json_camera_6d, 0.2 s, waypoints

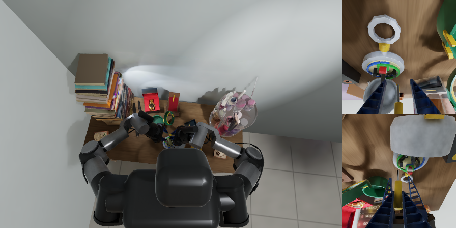R 2 136 1143, -49 12 87, -31 90 -30, 12. L -29 146 1193, 50 36 79, 17 -93 32, 39. Camera 1239, 1 -32 -95
{"right": {"position": [0.002, 0.136, 1.143], "rotation": [0.817, 0.417, 0.399, -0.312, 0.901, -0.303], "gripper": 0.012}, "left": {"position": [-0.029, 0.146, 1.193], "rotation": [-0.851, 0.023, 0.525, 0.170, -0.933, 0.318], "gripper": 0.039}}

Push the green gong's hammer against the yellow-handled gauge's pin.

{"right": {"position": [0.002, 0.136, 1.141], "rotation": [0.817, 0.416, 0.400, -0.311, 0.901, -0.302], "gripper": 0.000}, "left": {"position": [-0.029, 0.144, 1.191], "rotation": [-0.850, 0.017, 0.526, 0.175, -0.933, 0.314], "gripper": 0.040}}
